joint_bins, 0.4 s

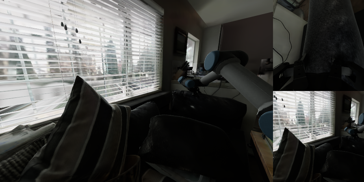R joints -229 -33 61 -121 -141 143, 488 -647 533, -57 -54 -62, 1 75 -66, 45. Camera 305 622 826, 66 -72 -21, -74 -67 -3

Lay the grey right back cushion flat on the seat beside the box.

132 121 143 120 127 132 134
